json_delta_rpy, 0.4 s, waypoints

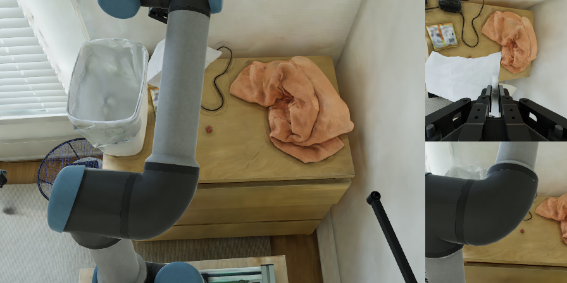R 540 -47 520, -1 -38 -93, -4 -93 38, 9. Camera -198 -68 1357, 45 -2 -89, -5 -100 0

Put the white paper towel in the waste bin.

{"arm": {"position": {"x": 9.1, "y": 20.4, "z": 2.9}, "rotation": {"roll": -0.3, "pitch": 0.3, "yaw": -0.4}, "grip": 0.00}}
